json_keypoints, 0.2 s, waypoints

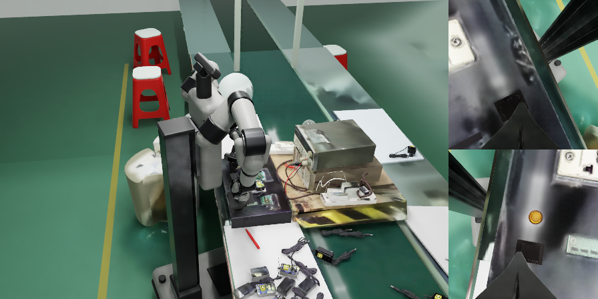R 98 -175 89, 4 49 -87, 100 -9 0, 0. L 160 25 89, -42 -31 -85, -76 64 14, 0. Base. Camera -473 -1369 1277, 33 76 -56, 92 -39 0
{"right": {"points": [92.3, -234.4, 193.0, 87.7, -174.2, 88.8, 107.6, -176.0, 88.8]}, "left": {"points": [210.3, 61.9, 191.6, 152.1, 31.2, 90.7, 167.3, 18.4, 87.9]}, "base": [0.0, 0.0, 0.000]}

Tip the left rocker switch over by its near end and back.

{"right": {"points": [92.4, -234.3, 193.1, 87.6, -174.1, 88.8, 107.5, -176.0, 88.8]}, "left": {"points": [211.8, 60.5, 188.6, 153.9, 29.8, 87.5, 169.0, 17.1, 84.7]}, "base": [0.0, 0.0, -0.001]}
